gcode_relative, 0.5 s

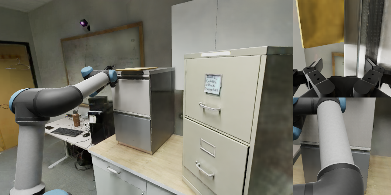R 705 304 675, 91 1 41, 41 0 -91, 85. Camera -183 -561 739, 81 54 -23, 54 -84 -4

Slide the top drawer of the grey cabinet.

G91 G1 X-23.7 Y-0.4 Z-0.5
